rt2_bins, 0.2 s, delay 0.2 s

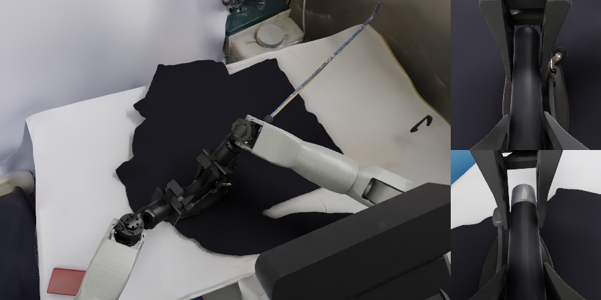R 431 85 118, -31 78 -54, 94 34 -4, 32. L 409 141 123, 32 -77 -56, -93 -37 -1, 31. Camera 174 107 992, 35 -14 -93, -36 -93 0

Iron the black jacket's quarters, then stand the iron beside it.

0 128 127 121 128 128 128 255 128 128 121 128 128 128 255
